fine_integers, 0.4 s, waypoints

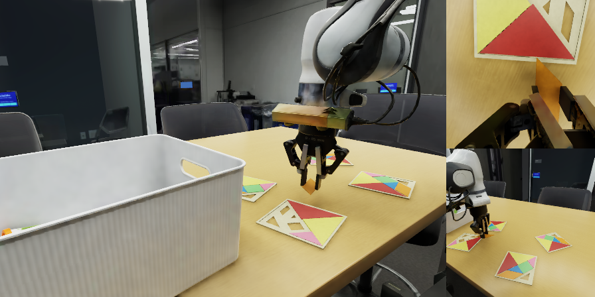R 424 108 46, 4 2 -100, 90 44 4, 29. Camera 26 535 273, 86 -45 -26, -47 -88 -2
42430,10821,4564,16483,26479,533,2857

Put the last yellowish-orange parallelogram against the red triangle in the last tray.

41733,16635,4222,17341,25633,1015,0
